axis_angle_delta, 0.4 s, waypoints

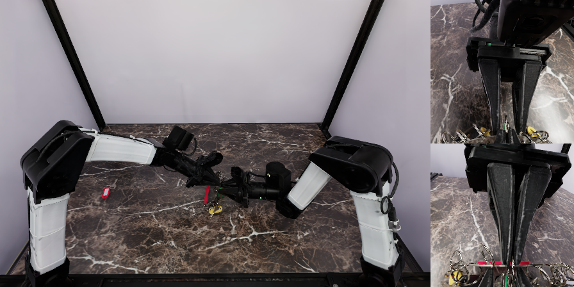R 279 -24 71, 19 97 -14, 98 -17 12, 22. L 285 -5 93, -16 -84 -51, -98 18 2, 2. Camera -171 2 656, 76 0 -65, -1 -100 0

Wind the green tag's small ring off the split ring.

right position: -0.1 0.0 0.0; rotation: 0.16 0.09 0.98 0.3; gripper: 1.4
left position: 0.0 0.0 0.0; rotation: 0.83 0.55 -0.04 0.1; gripper: 0.0
